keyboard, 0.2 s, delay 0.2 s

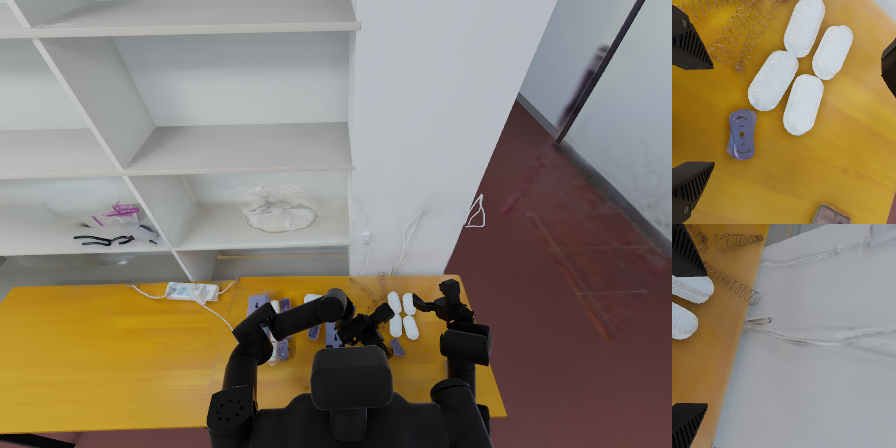R 329 1032 612, -27 55 79, 94 -1 33, 108. L 156 1091 440, 41 89 21, 45 1 -89, 85. Camera 1170, -1 73 68, 100 1 0

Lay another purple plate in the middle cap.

L> d9 f32 w1 q1
